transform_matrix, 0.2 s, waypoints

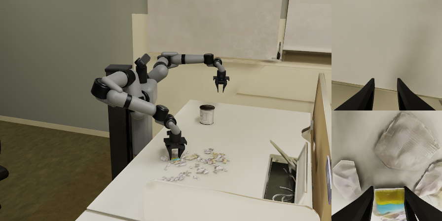R 245 -322 13, -1 0 -100, 95 30 -1, 37. L 470 419 130, 0 -1 -100, -100 0 0, 28. Base. Camera 393 -1880 823, -11 93 -34, 99 12 0
right matrix: -0.300 0.954 -0.013 0.245 0.954 0.300 0.004 -0.322 0.008 -0.011 -1.000 0.013; gripper: 0.037
left matrix: 0.001 -1.000 0.002 0.470 -1.000 -0.001 -0.005 0.419 0.005 -0.002 -1.000 0.130; gripper: 0.028
base: 0.000 0.000 0.000

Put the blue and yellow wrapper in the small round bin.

right matrix: -0.300 0.954 -0.010 0.246 0.954 0.300 0.003 -0.323 0.006 -0.009 -1.000 0.014; gripper: 0.031
left matrix: 0.001 -1.000 0.000 0.470 -1.000 -0.001 -0.005 0.419 0.005 0.000 -1.000 0.130
